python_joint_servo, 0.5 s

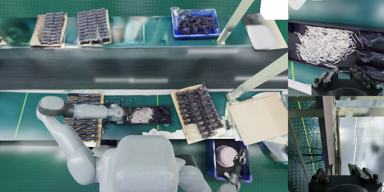R joints 75 -59 -124 39 -50 31 64, 87 -768 17, 86 -50 -1, 0 -1 100, 39. L joints -36 -50 106 -119 29 11 38, 381 87 66, 26 -24 -93, -9 96 -28, 27. Camera 74 -41 1285, 33 1 -94, 0 -100 -1
right.servo_j([1.317, -1.038, -2.168, 0.684, -0.880, 0.533, 1.112])
right.gripper.move(0.039)
left.servo_j([-0.636, -0.877, 1.846, -2.080, 0.512, 0.184, 0.659])
left.gripper.move(0.027)

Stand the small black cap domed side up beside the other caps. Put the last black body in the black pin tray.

right.servo_j([1.314, -1.034, -2.173, 0.684, -0.873, 0.530, 1.113])
right.gripper.move(0.040)
left.servo_j([-0.561, -1.027, 1.913, -2.050, 0.896, 0.386, 0.699])
left.gripper.move(0.000)
